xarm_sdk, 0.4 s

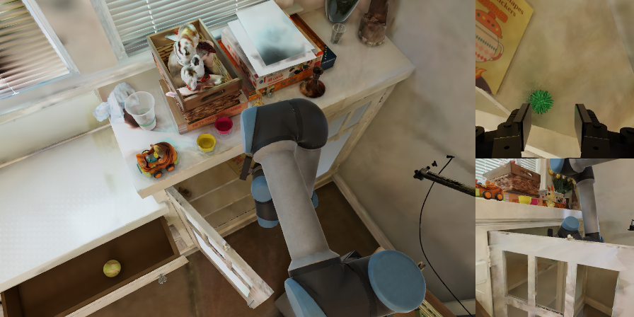R 534 -182 128, 52 -55 -65, 31 -58 75, 36. Camera 158 291 1256, 35 -31 -89, -65 -76 1
arm.set_servo_cartesian([533.6, -182.1, 127.7, 130.8, -7.7, 36.9])
arm.set_gripper_position(363)

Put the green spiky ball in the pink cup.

arm.set_servo_cartesian([576.7, -205.4, 60.9, 133.0, -0.4, 36.8])
arm.set_gripper_position(362)
